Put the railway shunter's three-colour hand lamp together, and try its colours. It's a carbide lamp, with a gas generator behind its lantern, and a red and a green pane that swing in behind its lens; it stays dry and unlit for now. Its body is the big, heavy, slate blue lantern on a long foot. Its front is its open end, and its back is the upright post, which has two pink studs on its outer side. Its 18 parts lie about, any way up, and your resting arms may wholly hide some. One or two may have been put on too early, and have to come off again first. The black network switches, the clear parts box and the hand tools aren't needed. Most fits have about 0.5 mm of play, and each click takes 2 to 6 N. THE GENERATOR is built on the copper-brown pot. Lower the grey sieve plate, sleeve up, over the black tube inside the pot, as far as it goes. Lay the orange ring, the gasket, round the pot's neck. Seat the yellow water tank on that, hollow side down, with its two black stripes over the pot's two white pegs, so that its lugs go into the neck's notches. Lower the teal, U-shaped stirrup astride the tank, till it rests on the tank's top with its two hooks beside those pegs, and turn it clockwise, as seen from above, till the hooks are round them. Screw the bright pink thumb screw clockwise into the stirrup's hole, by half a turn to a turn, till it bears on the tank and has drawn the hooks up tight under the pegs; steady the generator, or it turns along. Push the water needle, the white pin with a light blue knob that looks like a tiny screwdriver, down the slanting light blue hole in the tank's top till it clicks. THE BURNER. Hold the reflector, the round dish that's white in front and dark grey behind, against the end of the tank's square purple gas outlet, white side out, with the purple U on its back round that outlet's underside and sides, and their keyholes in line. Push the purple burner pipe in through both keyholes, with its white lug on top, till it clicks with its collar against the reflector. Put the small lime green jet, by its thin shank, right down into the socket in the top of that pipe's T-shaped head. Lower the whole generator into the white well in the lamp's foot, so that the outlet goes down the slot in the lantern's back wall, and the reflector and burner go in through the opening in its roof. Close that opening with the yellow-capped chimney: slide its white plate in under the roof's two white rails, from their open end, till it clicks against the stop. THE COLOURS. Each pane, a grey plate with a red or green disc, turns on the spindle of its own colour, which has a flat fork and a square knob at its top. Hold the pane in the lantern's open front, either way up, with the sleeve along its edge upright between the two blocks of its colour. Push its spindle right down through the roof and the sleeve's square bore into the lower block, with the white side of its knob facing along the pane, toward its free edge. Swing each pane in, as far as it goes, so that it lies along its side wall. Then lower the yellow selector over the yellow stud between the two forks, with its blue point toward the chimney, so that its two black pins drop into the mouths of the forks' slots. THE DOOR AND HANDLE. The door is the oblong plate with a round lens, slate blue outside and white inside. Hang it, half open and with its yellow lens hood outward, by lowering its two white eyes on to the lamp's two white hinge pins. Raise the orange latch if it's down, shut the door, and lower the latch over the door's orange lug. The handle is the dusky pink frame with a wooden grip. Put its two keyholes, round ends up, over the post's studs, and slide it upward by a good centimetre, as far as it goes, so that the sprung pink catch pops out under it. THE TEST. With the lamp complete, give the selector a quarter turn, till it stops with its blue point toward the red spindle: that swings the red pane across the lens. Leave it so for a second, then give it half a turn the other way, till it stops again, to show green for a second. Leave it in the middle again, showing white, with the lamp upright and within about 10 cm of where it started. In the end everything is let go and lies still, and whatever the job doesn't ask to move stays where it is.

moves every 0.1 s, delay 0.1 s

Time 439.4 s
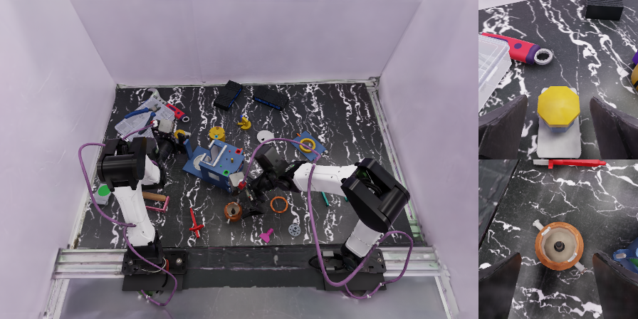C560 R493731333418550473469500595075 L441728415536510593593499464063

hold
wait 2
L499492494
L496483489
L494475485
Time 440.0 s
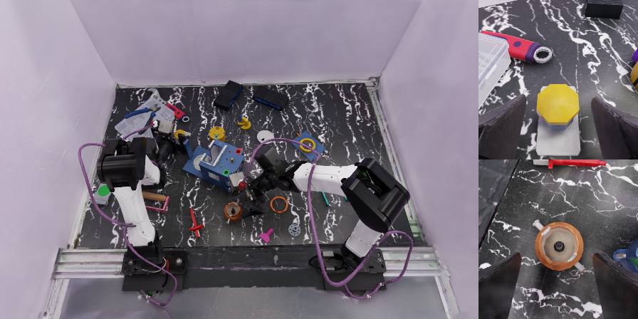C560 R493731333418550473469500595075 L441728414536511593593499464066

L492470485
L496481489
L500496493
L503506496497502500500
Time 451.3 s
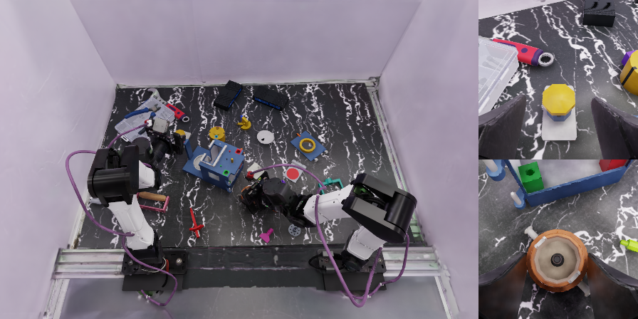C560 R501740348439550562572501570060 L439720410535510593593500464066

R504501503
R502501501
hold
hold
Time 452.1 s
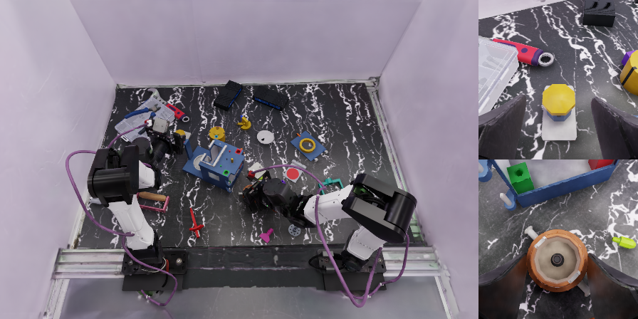C560 R502740350442550564574500567060 L439720410535510593593500464066

R499500499500499500525
hold
R501502498
R501502498
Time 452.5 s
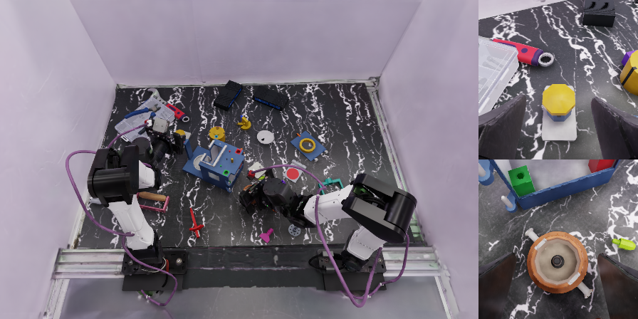C560 R501739350442549565574500567085 L439720410535510593593500464066

R501502498
R504493496
R508484493499501499500
R511475491
R512471489
R511484491
R509498493497501496500
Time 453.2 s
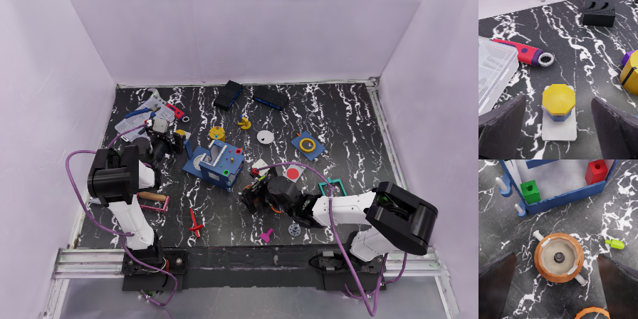C560 R502731349440546565574501567085 L439720410535510593593500464066

R507507496497501496500
R504507498497501497500
R503504499
R502503499
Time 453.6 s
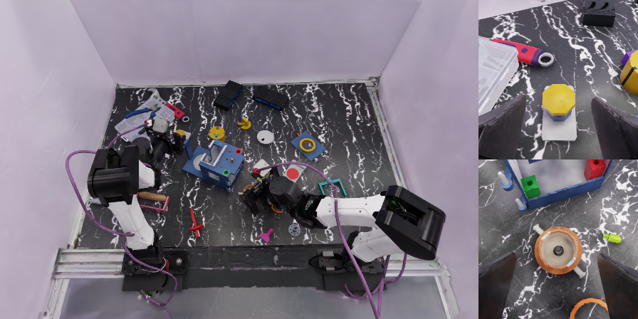C560 R504730347441548565574500568085 L439720410535510593593500464066

R502502499
hold
hold
R499497501
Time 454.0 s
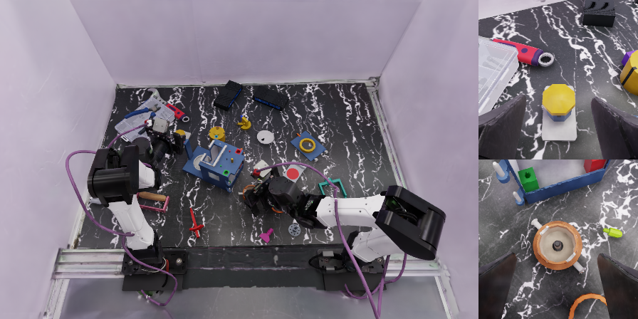C560 R505732346442551564574500567085 L439720410535510593593500464066

R498497502
R498496502
R498496502
R498496502
R500494500500500500500
R502492498
R510486488494500495500
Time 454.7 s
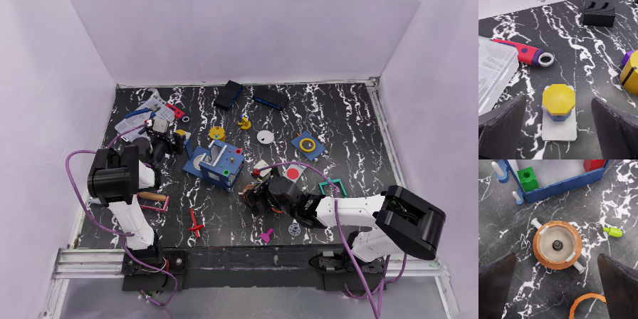C560 R505732346442551564574500567085 L439720410535510593593500464066

R519483479489500491500
R526487472485501488500
R532498468484501485500
R535516467482501483500
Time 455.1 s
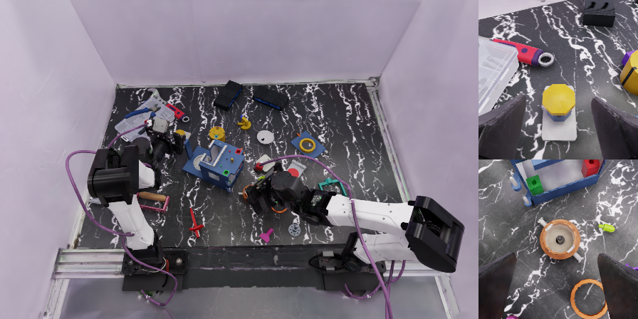C560 R508721343444554562575502566085 L439720410535510593593500464066

R534523470483500482500
R529520475486500485500
R522513479489500489500
R516508482491499492500
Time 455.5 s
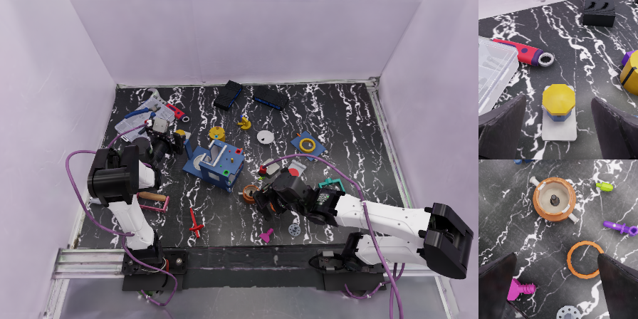C560 R516724336452568556577501564085 L439720410535510593593500464066

R512506484492499494500
R511505486493499495500
R510504486493499496500
R509504486493498496500
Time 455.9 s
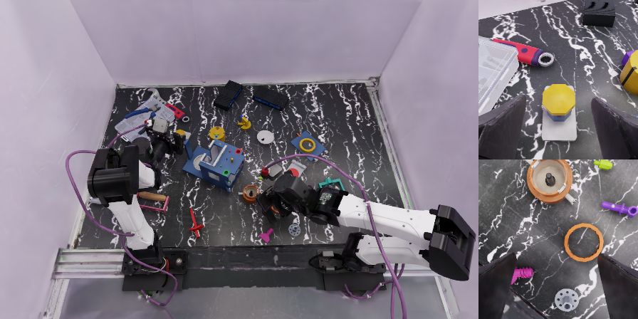C560 R521725333458574552578499563085 L439720410535510593593500464066

R507503487494498497500
R504503490495498498500
R503503492496498498500
R501503493497498499500
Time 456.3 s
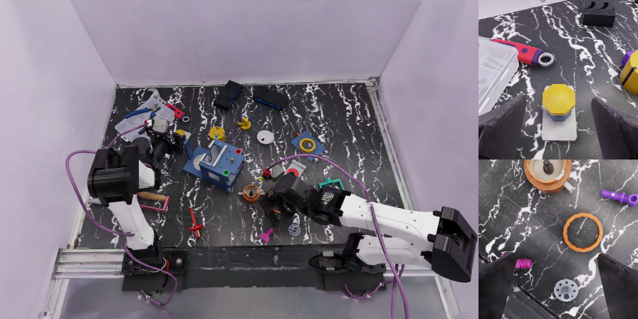C560 R523725331460576550578500563085 L439720410535510593593500464066

R500502494497498499500
R499502494497498500500
R499502494497498500500
R499502495
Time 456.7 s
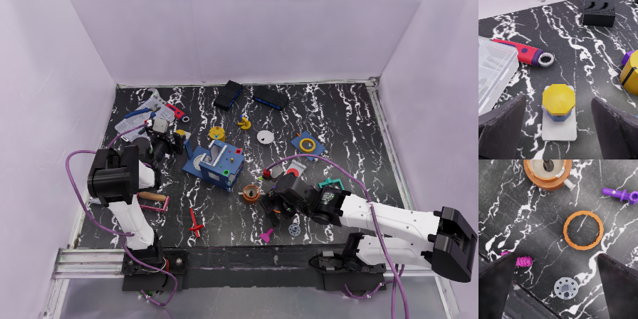C560 R523725330460577550578500563085 L439720410535510593593500464066

R500501496
R500501498
hold
hold
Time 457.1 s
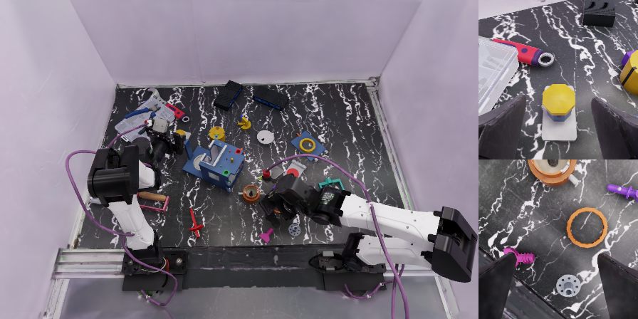C560 R523725329459578547577501564085 L439720410535510593593500464066

hold
hold
R512501491496501495460
R524502482492502491460
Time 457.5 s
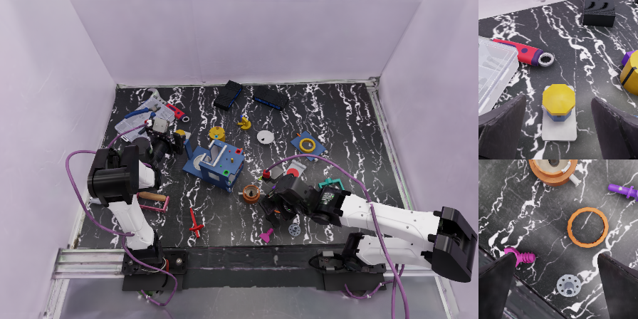C560 R523725329459579547577501564080 L439720410535510593593500464066

R527502480491502490466
R531506478490503489493
R530510479490503489500
R529512479490503489500
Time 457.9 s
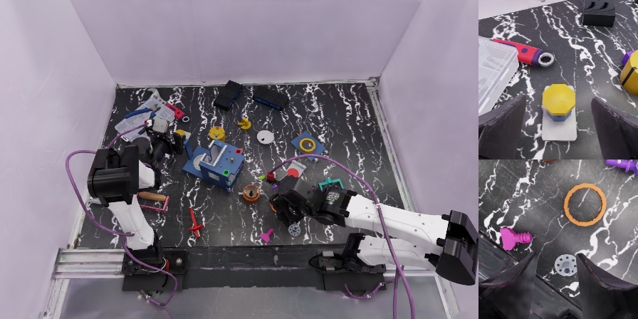C560 R529724324466584542578500563041 L439720410535510593593500464066

R526510482492502490500
R522509485493502492500
R518510489495502493500
R514512491495502494500
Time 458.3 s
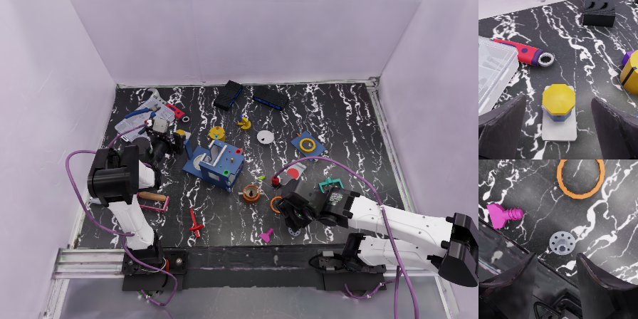C560 R535726319472589537579499561041 L439720410535510593593500464066

R512514493496502495500
R512516493496501495500
R513518493496501494500
R515520493496501494500
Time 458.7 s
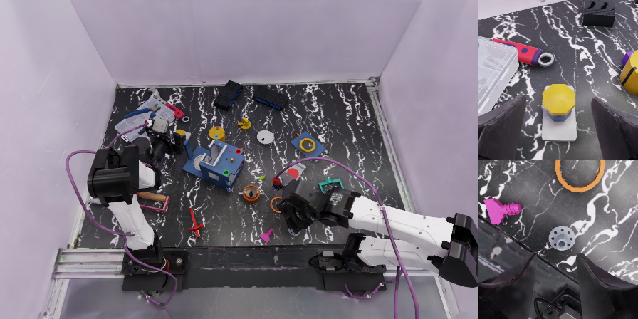C560 R536726318474590535580499560041 L439720410535510593593500464066

R513518494497501494500
R512516495497501495500
R510513496498501496500
R510513497498501496500
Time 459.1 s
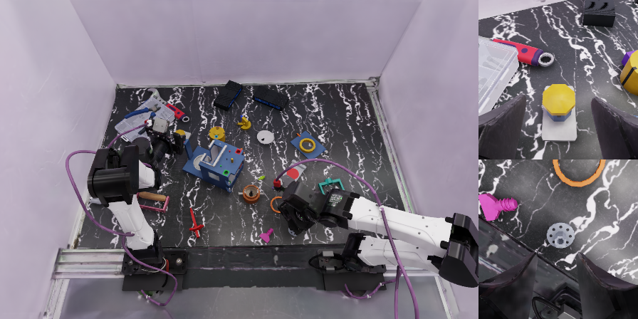C560 R538728317476591534580499560041 L439720410535510593593500464066

R510512497498501496500
R509512497498501496500
R507510498498501497500
R504506499
R502503500
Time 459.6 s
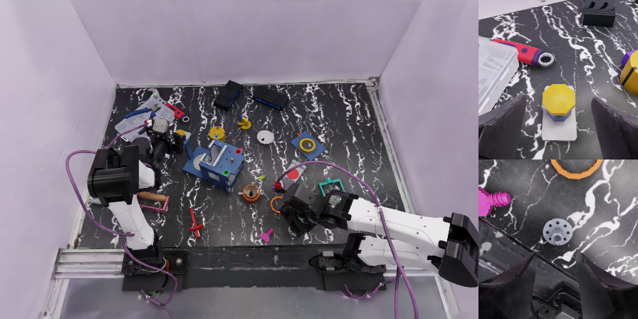C560 R540730316478592533580498560041 L439720410535510593593500464066

hold
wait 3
R499507501
R497513501
R498512501
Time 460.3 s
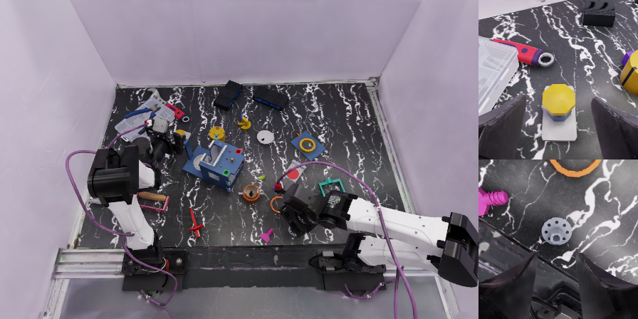C560 R540732316479592532580497560041 L439720410535510593593500464066

R496512502
R494509504501501502500
R494510504
R495507503
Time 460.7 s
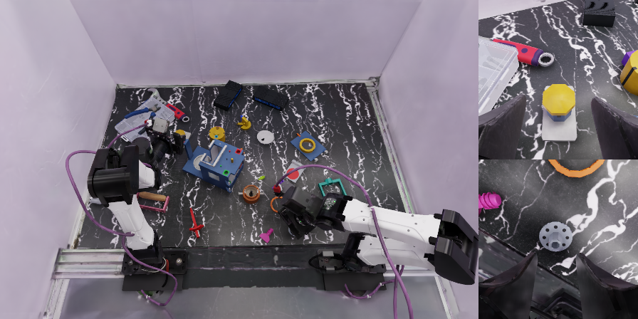C560 R540736316480593531580497560041 L439720410535510593593500464066

R495505503
R495505503
R496507503
R497508503
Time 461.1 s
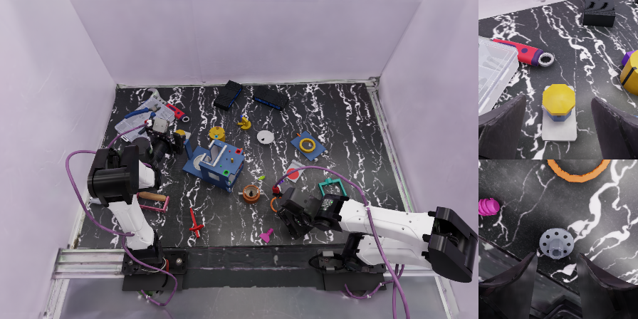C560 R540739316480593531580497560041 L439720410535510593593500464066

R497507503
R496503503
R496501502
R497499501
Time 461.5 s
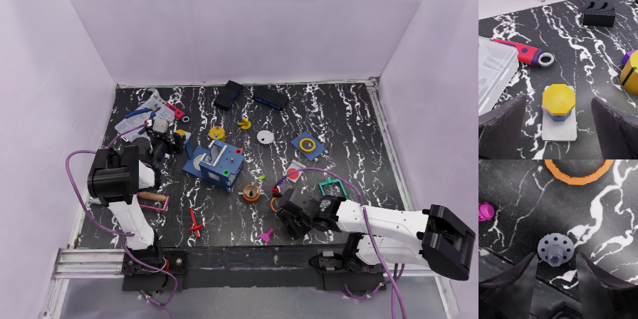C560 R540741316480593531580497559041 L439720410535510593593500464066

R498499501
hold
hold
R499499500501500500460
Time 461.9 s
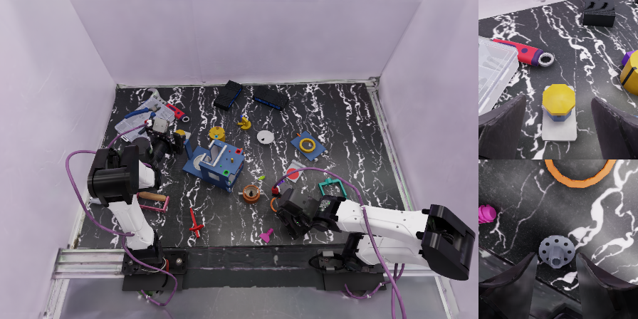C560 R539741317479593532580497559041 L439720410535510593593500464066

R499499500501500500460
R499499500500500500473
R500499501501500500486
R500499501501500500486
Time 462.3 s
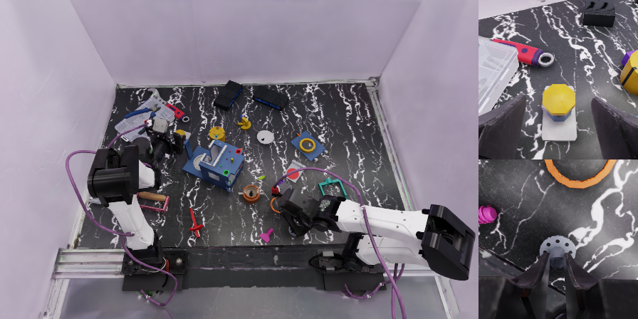C560 R539741317479593532581498559014 L439720410535510593593500464066

R500499501501500500486
R501492501
R501485501
R501478501
R500472502
R499476503
R501484501
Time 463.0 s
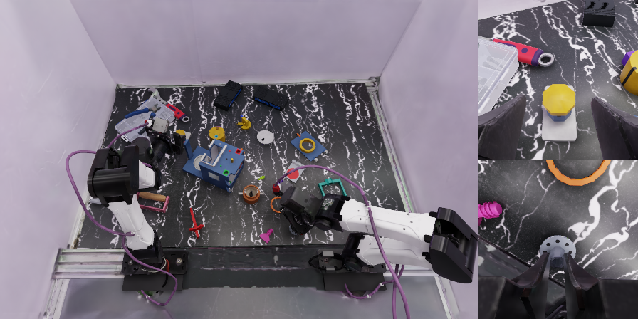C560 R539737317478592533581498559014 L439720410535510593593500464066

R503492500
R502494500
R500493502
R499493502
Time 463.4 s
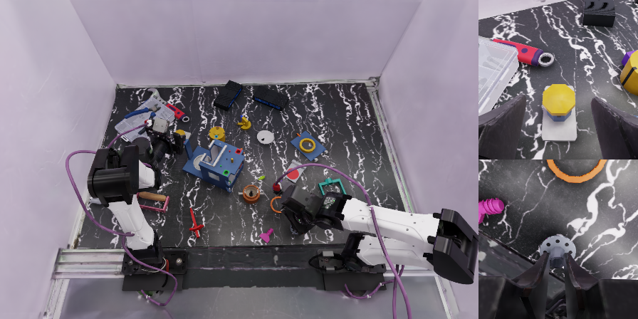C560 R539735316479592532581498559014 L439720410535510593593500464066

R499493502
R499495502
R500497501
hold
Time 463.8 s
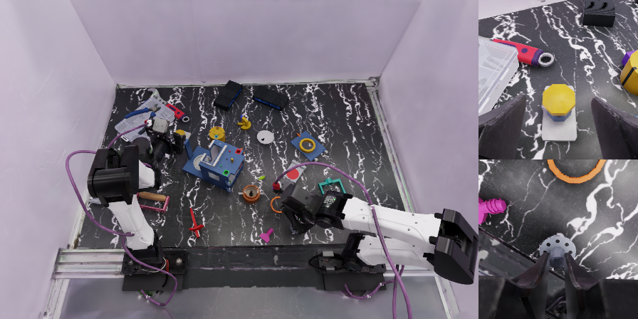C560 R539734317479592532581498559014 L439720410535510593593500464066

hold
hold
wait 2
R494485504498507500490
R489470508497514501490
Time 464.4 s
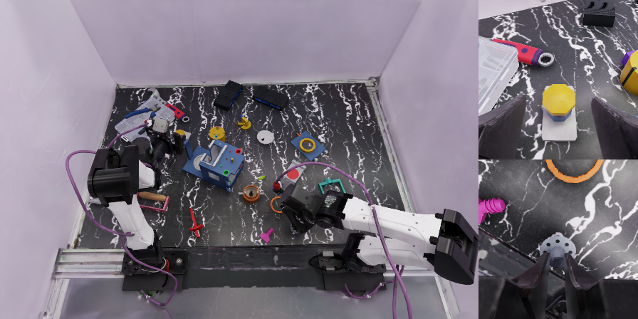C560 R539733317480592533581497559014 L439720410535510593593500464066

R484464511495521501490
R486470510493525500490
R491483508491528498490
R493488508491529497490
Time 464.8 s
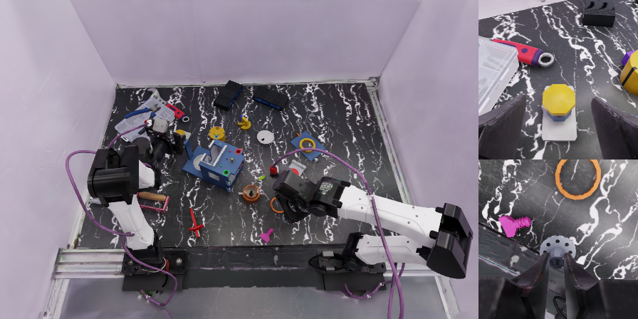C560 R531721321481592534589502545014 L439720410535510593593500464066

R491490509492529498490
R489490511493530498490
R488493512493530499490
R488495513494530499490
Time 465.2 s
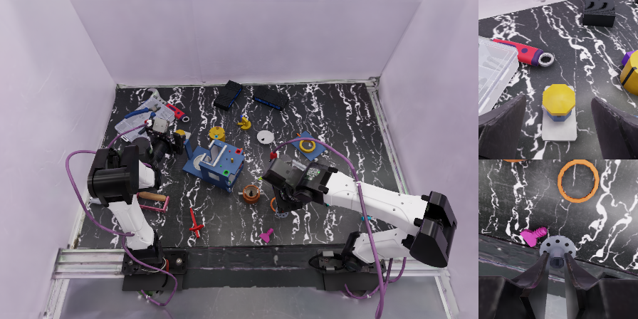C560 R525716324488594532597504524014 L439720410535510593593500464066

R488498514494531499490
R488499515495531498490
R487501517495531498490
R488503518496530498490
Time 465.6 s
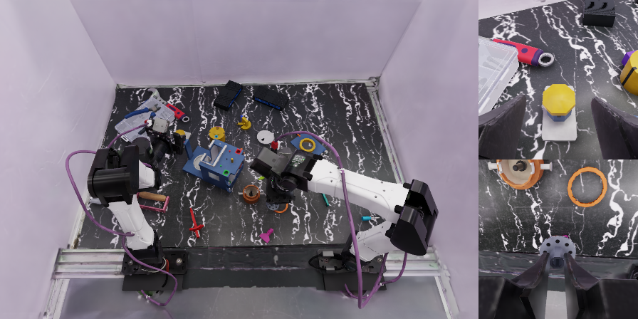C560 R516712331496595530600506493014 L439720410535510593593500464066

R488506518497530498490
R489508519497531498490
R489511520498531498490
R489513521498531498490
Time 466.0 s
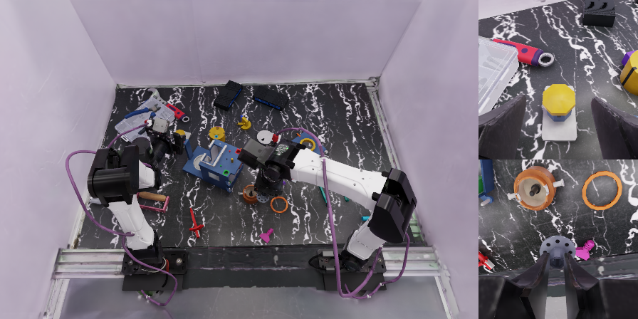C560 R509712338503596528594507467014 L439720410535510593593500464066

R490517522498531498490
R491519522499531498490
R495524519499527497490
R498526514499522497490
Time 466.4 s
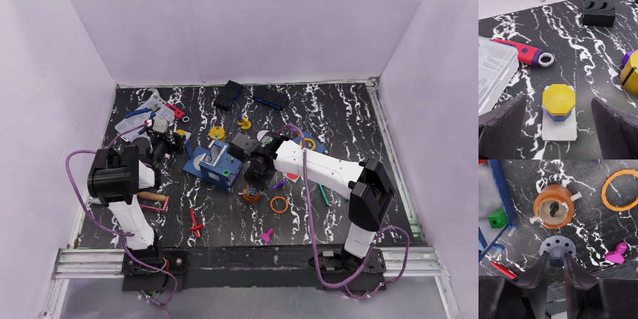C560 R503715345508596526583508445014 L439720410535510593593500464066

R501525510499517497490
R501521509500514498490
R501518509501511498490
R501514507501508498490
